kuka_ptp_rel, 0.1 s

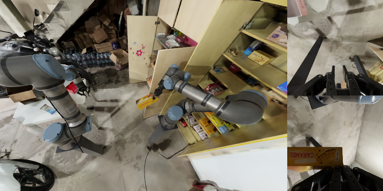R joints -64 -57 -137 -91 140 -232, 150 -277 437, -49 61 -62, -74 8 66, 2. L joints -78 -107 -116 -71 83 -18, 422 350 221, -37 -21 -91, 52 -85 -1, 24. Camera -274 -24 1078, 57 -21 -79, -21 -97 11

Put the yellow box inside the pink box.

R: GRIP(0.0)
L: PTP_REL {A1 -1.01, A2 0.07, A3 0.32, A4 -0.28, A5 -0.88, A6 -0.08}
L: GRIP(24.2)
